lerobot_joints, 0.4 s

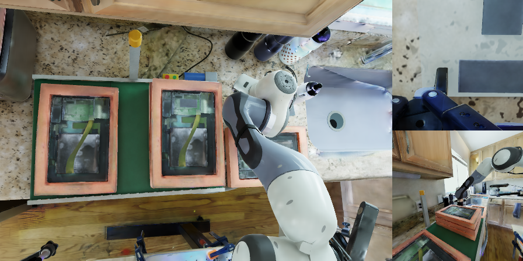R joints -19 39 3 -95 -1 134 -114, 651 -195 8, -1 1 -100, -99 -12 1, 76. Camera 452 199 934, 13 -25 -96, -4 -97 24
{"j1.pos": -19.0, "j2.pos": 38.9, "j3.pos": 2.7, "j4.pos": -95.3, "j5.pos": -0.8, "j6.pos": 133.8, "j7.pos": -113.6, "grip.pos": 87}

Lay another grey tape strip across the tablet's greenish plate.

{"j1.pos": -19.0, "j2.pos": 38.9, "j3.pos": 2.8, "j4.pos": -95.3, "j5.pos": -0.8, "j6.pos": 133.8, "j7.pos": -113.9, "grip.pos": 42}
